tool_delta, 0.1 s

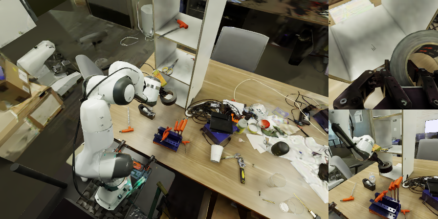R 23 1023 839, 58 73 37, 48 7 -88, 31. Camera 1236, 1 83 55, 100 -1 0

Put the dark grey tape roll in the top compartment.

R540521404500499499469
